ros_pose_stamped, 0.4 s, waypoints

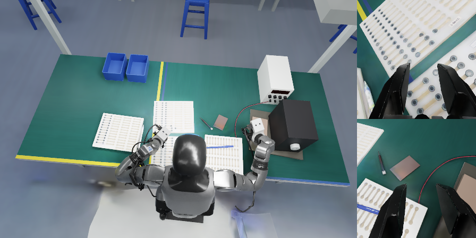R 301 -281 171, 73 36 -58, 43 -90 0, 36. L 270 139 69, 72 -24 -65, -53 -80 -28, 33. Camera -188 42 1165, 46 2 -89, 9 -100 2
right_pose: {position: {x: 0.3011, y: -0.2808, z: 0.1715}, orientation: {x: -0.866, y: -0.197, z: -0.448, w: 0.105}}
right_gripper: {position: 0.0356}
left_pose: {position: {x: 0.2699, y: 0.1387, z: 0.0687}, orientation: {x: -0.853, y: 0.316, z: -0.415, w: 0.013}}
left_gripper: {position: 0.0330}

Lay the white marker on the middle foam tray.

right_pose: {position: {x: 0.3011, y: -0.2807, z: 0.1715}, orientation: {x: -0.866, y: -0.197, z: -0.448, w: 0.105}}
right_gripper: {position: 0.0362}
left_pose: {position: {x: 0.2618, y: 0.2784, z: 0.0613}, orientation: {x: -0.886, y: 0.085, z: -0.415, w: 0.188}}
left_gripper: {position: 0.0333}
